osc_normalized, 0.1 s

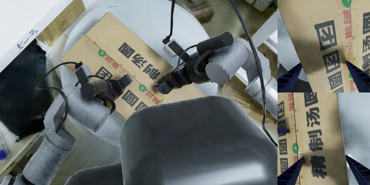R 327 -99 168, 18 51 -84, 52 -77 -36, 103. L 312 68 170, 32 -25 -92, 40 -84 37, 103. Camera 96 31 1196, 19 -4 -98, -18 -98 0

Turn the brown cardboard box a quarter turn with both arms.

[0.000, -0.006, 0.000, 0.001, 0.005, -0.041, -0.97, 0.040, -0.001, 0.004, 0.005, -0.024, -0.023, -1.00]
